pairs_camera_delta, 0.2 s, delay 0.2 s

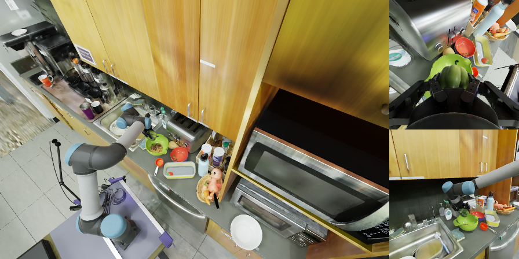R -330 41 1430, 52 69 50, 4 57 -82, 70. Camera 1316, 0 -63 -78

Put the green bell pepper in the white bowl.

position x=+30 y=+94 z=-84 rotation rx=+0.9 ry=+0.9 rz=+1.1 grip=-40
